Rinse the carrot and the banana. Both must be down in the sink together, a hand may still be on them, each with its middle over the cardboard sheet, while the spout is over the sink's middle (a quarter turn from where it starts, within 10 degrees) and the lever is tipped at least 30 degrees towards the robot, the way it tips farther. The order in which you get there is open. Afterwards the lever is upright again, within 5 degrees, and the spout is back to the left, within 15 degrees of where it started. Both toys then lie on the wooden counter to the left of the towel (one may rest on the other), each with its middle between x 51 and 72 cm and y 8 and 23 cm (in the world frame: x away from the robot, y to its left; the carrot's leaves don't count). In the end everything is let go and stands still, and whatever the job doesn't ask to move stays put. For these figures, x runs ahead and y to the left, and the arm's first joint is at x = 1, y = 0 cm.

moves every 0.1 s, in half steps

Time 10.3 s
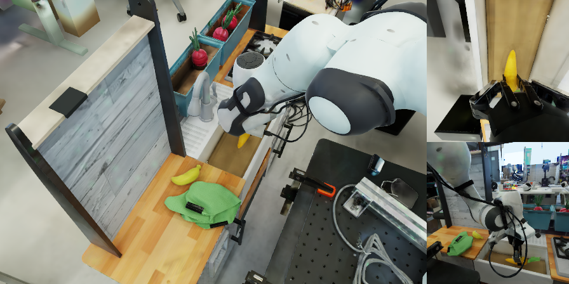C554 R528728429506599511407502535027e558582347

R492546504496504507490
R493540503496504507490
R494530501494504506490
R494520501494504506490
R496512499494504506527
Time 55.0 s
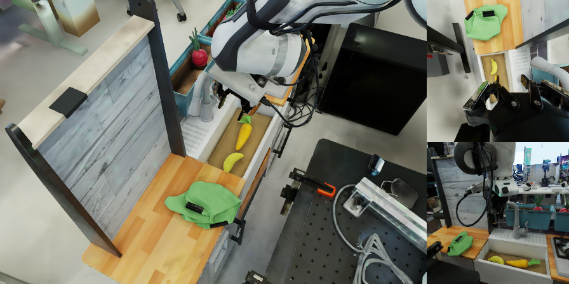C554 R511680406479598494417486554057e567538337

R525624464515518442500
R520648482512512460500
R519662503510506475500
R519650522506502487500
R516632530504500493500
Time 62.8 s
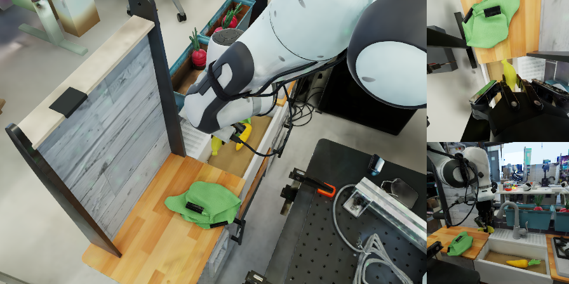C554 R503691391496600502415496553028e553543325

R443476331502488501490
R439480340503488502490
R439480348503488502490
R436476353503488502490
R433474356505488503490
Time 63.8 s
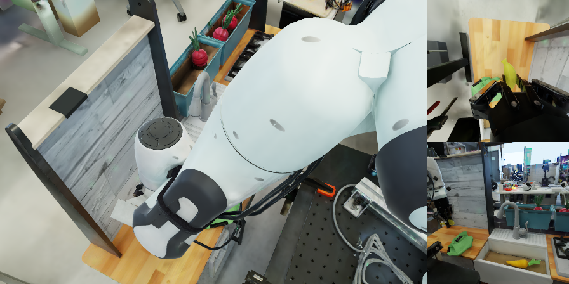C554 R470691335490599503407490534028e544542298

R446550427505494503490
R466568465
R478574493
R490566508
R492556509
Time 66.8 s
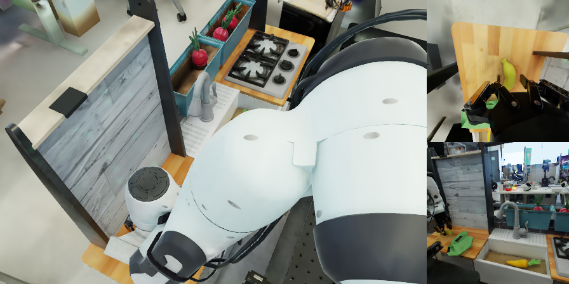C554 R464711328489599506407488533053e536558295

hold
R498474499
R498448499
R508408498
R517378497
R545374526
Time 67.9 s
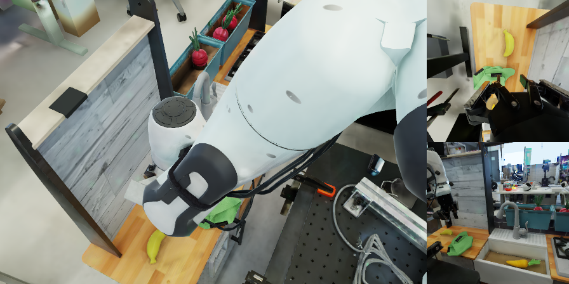C554 R480686349492600505407490536053e548537302

R597502643494496494500
R587502636495496497500
R581500634495496497500
R579498633494496498500
R577498636494496498500
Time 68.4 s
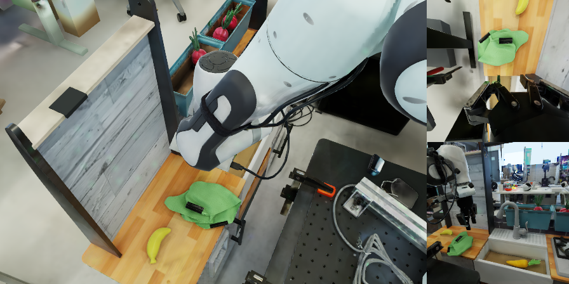C554 R500687376496600504407495537053e553536317

R572498643495496497500
R569500648495496497505
R569502651497496498505
R572514658498494496500
R574526661499494494500
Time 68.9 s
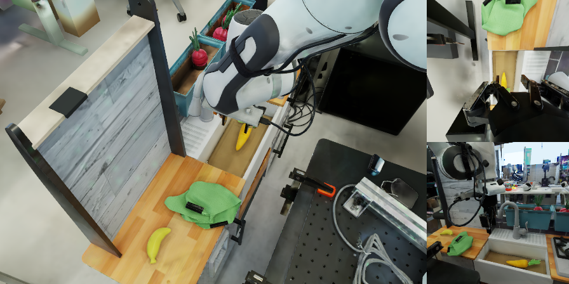C554 R517684402497600501408497538058e560538330

R565560657499496494500
R555590654499496494500
R532624628499494494500
R513648605501494496500
R494648576501494498500
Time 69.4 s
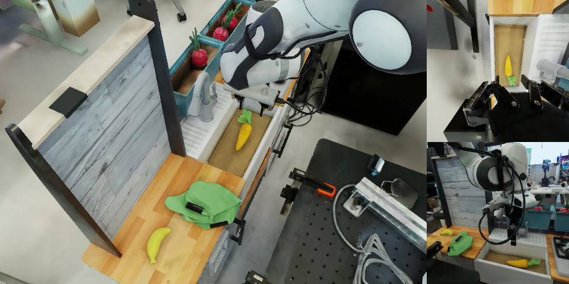C554 R529696423500600499408500539058e563552343

R481640557500494500500
R477610545502494501500
R478584540
R481556535
R484536530
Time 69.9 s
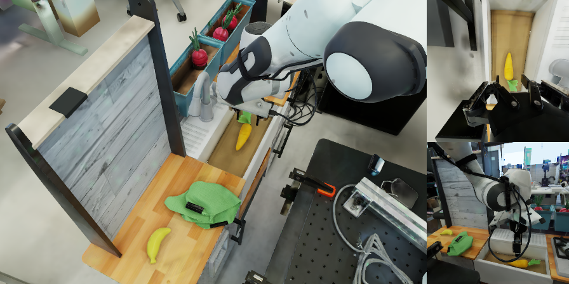C554 R528711427501600500407501537058e561567348

R488526525
R489520519
R492520516
R494518515
R495514514
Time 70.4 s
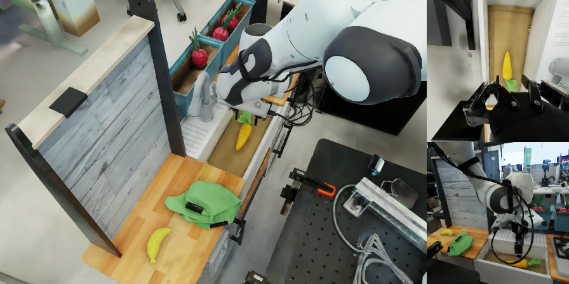C554 R527713429500600500407500537058e562570349

R494506508
R495500504
R496496499
R497496498
R501496496
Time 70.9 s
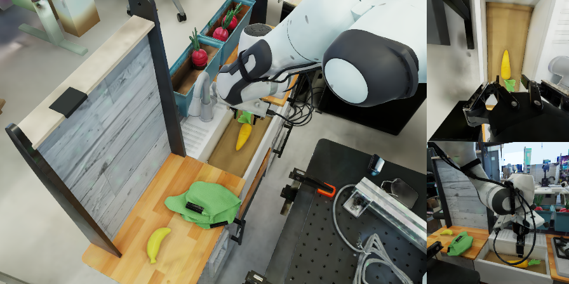C554 R526714430499600500407500536058e563572350

R502498497
R502498497
R502498497
R502498497
R502498497
R502498497
R502498497
R502498497
R502498497
R502498497
R502498497
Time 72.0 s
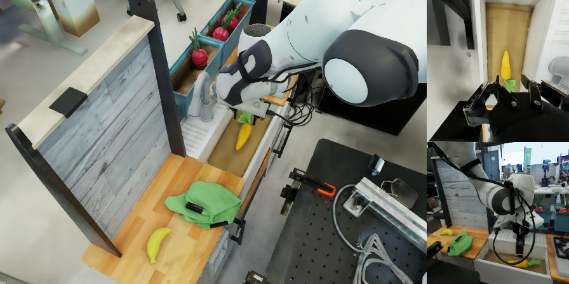C554 R526714430500600500407500536058e563572350

R504496498
R503496499
R502496501
R502494501
R502496501
R502496501
hold
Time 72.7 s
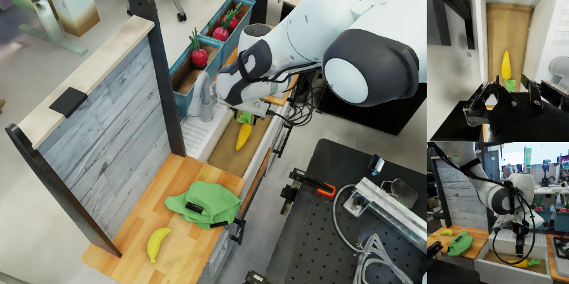C554 R526714430500600500407500536058e562571350

hold
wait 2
R500528500
R500554500500498500500
R499582502
R497606505
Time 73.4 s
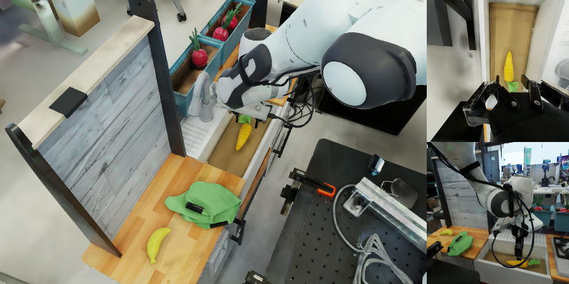C554 R528718428501600498407502536058e562574350

R491608513
R485602519
R483586525504500505500
R482572526506500506500
R484552528504500508500
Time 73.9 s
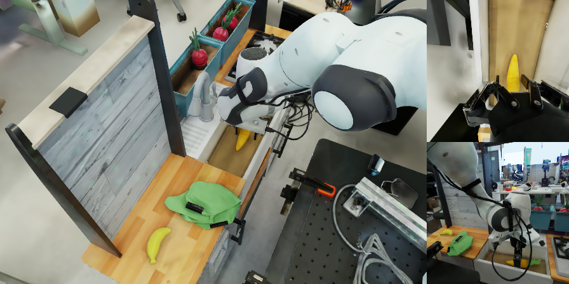C554 R528731427503600498406503535058e562585350

R486538527503500507500
R488526525503500507500
R488520521503500507500
R489520517503500507460
R490520515501500506460
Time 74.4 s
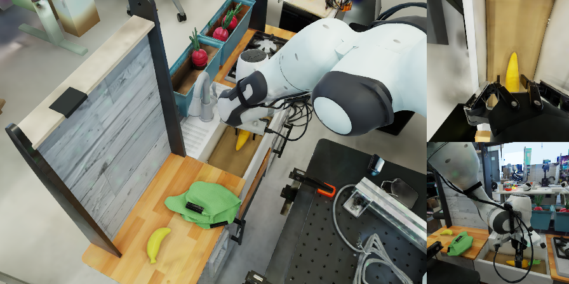C554 R528733428502600499406503535050e563589351

R488518514501500506460
R488512514502500504460
R489504512502500504463
R490500508501500503472
R492500502502500501474
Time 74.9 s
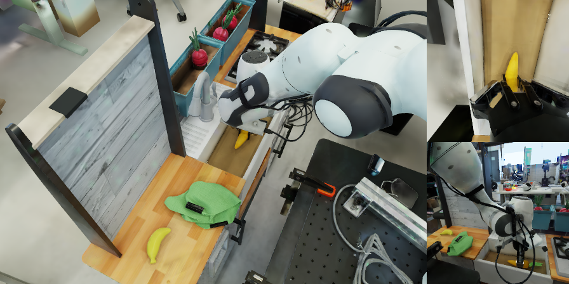C554 R527735430500600499407500536026e565592352

R496500499502500501474
R497500498500500500474
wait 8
R501474498
R501448498
R502414497
R506384494
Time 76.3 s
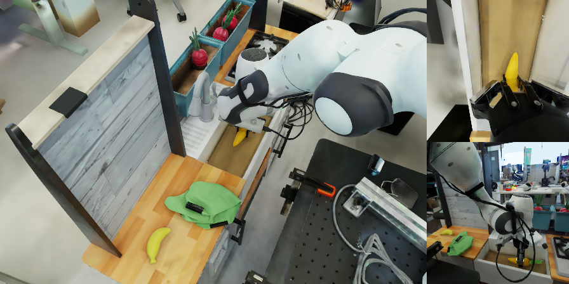C554 R525732431499600500407499536026e564588351

R515346488
R525320481
R533304472
R540296462496498495490
R528316423493496496490
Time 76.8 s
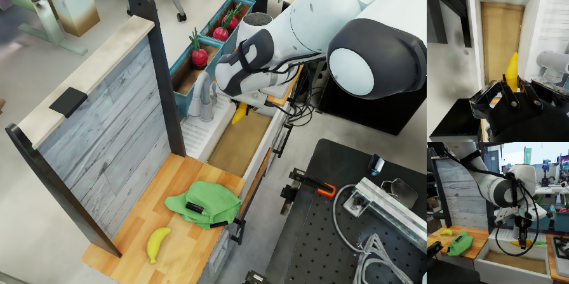C554 R523704434498600503407497537026e563566349

R514338384492496494490
R490388343492496494490
R475430319493496493490
R468460312494498494490
R465474319
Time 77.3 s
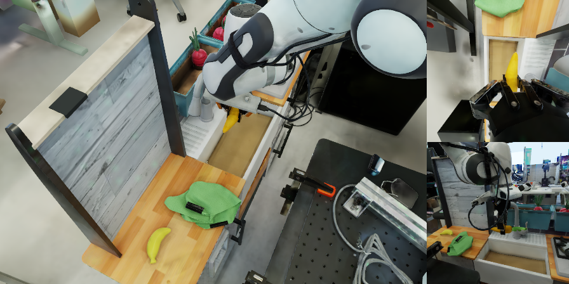C554 R514690409499600500406499534026e560546336

R467476328
R464474336
R462472339
R459470339
R459472339
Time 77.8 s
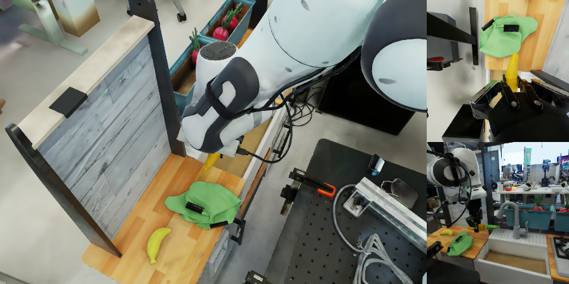C554 R501690379501600500406501533026e553540321

R460472342
R460474342
R461476343
R464478343
R466480344499502502490
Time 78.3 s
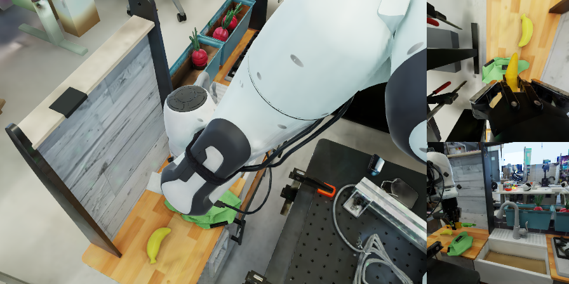C554 R489690348501600500405501532026e549537306

R465482346
R463484347
R463492354
R463502362
R469530392
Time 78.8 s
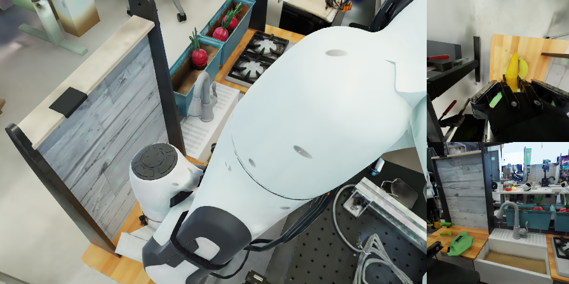C554 R479691318500600500405501531026e546538292

R472558423
R479576467
R483584496
R488576514
R490564515
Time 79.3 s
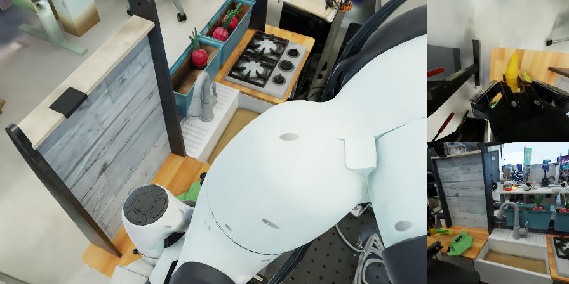C554 R476704310501600501405501531026e541547288

R490550510
R492542509
R493532507
R494526508
R494514508
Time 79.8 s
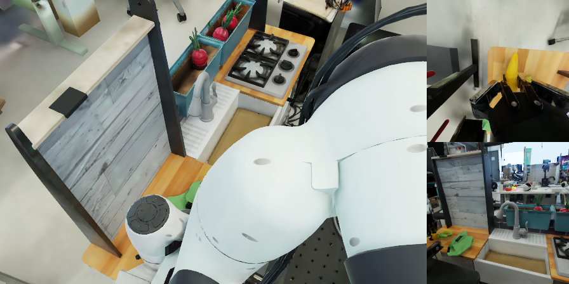C554 R476712310501600501405501532026e538554288

R494504508
R496498507499504502528
R497494508499504502528
R498494506499504502527
R500494507499502502520
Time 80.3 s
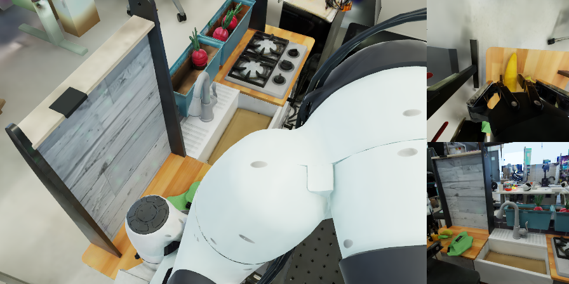C554 R475713310500600501406500533046e537555288

R501496506499500502511
R502496504
R503496502
R503496499
R502496497
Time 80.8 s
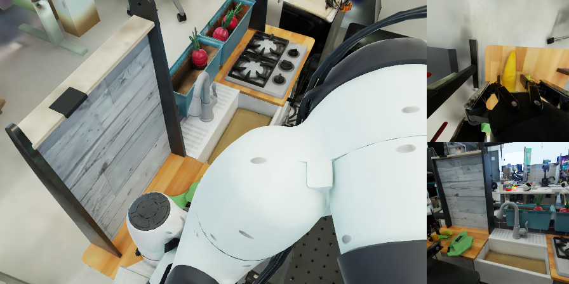C554 R475713312500600500406500533054e537555289

R503496495
R502496497
R504496498
R504496501
R504496501
R504496501
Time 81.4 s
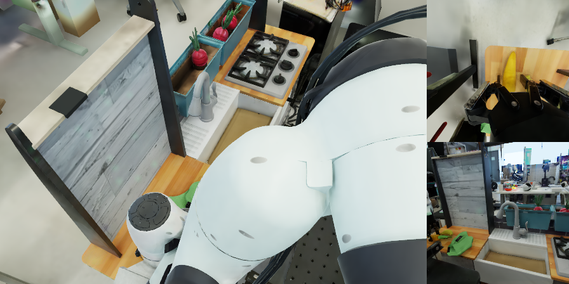C554 R475713311500600500406500533054e537555289

R503496499
R503496499
hold
hold
hold
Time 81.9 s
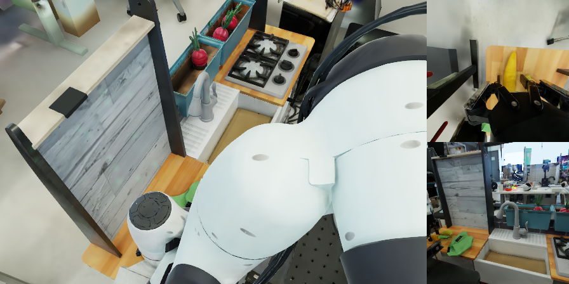C554 R475712311500600500406500533054e538553289

R500474500
R500448500
R504406498500500500507
R512374496499500497507
R523354494501500496513
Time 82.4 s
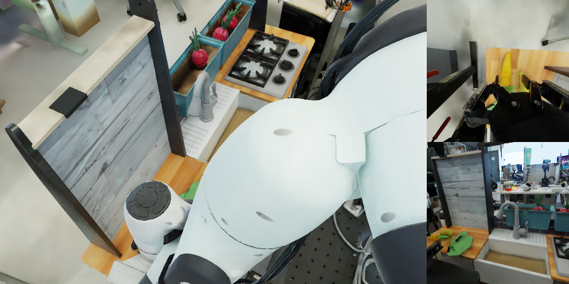C554 R474701311497600499406497534062e541546289

R531346490500500493507
R534360489502498494510
R536378490503500492500
R533412494503500492505
R529438496503502492500
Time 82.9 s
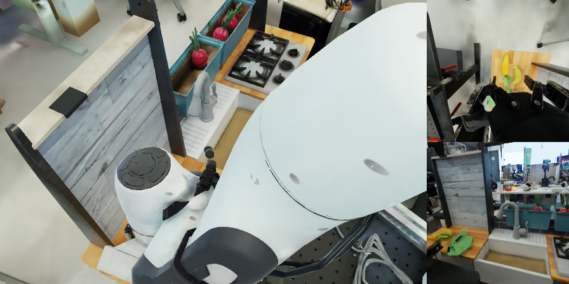C554 R476678310497600498405498532073e552529286

R523466499503502492500
R516484501504504493500
R512494503504504493500
R508498503504504493500
R505498503504504493500
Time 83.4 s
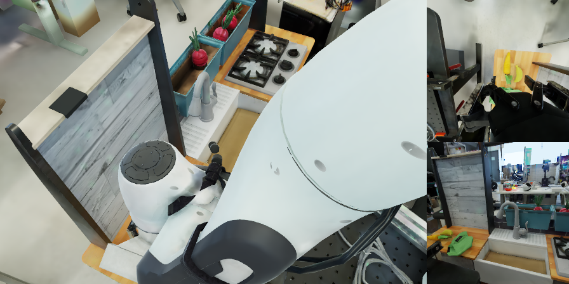C554 R478675309498600498405498532074e555525286

R502496504504504493500
R501496503503502495500
R497496501
R494498501
R494498501
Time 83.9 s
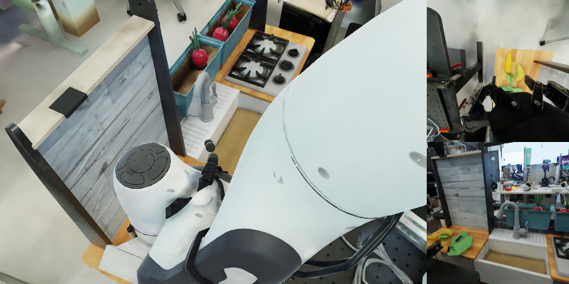C554 R479675309500600500406500533074e555525285

R494500501
R496502502
hold
hold
R499504502
R499504502
R499504502
R499504502
R499504502
R499504502
R499504502
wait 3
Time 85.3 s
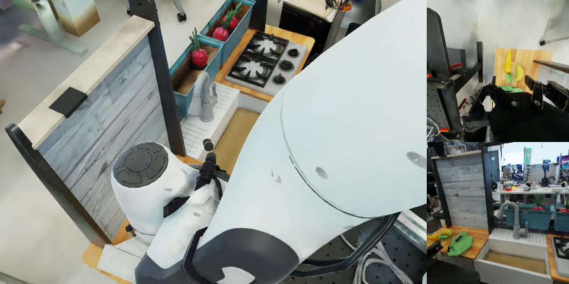C554 R479675310500600500406500533074e555526285

hold
hold
hold
hold
hold
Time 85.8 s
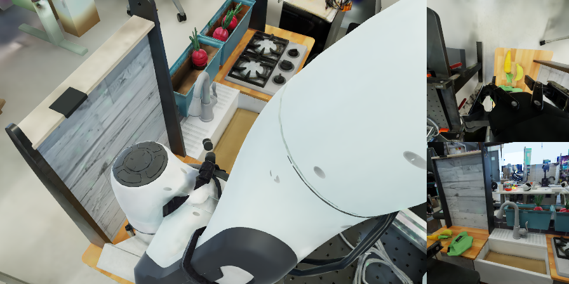C554 R478675310500600500406500533074e555526285

hold
hold
hold
hold
hold
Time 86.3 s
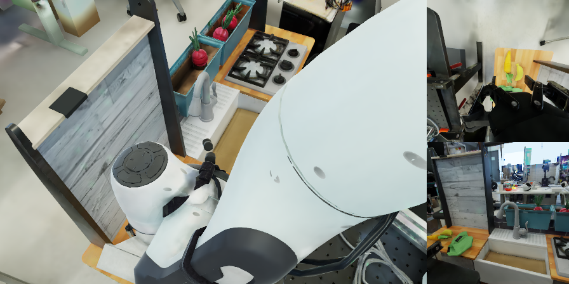C554 R478675310500600500406500533074e555526285

hold
hold
hold
hold
hold
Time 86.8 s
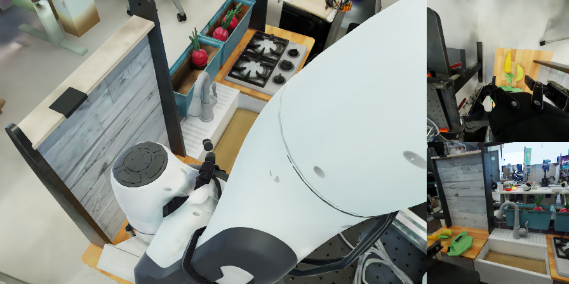C554 R478675310500600500406500533074e555526285

done
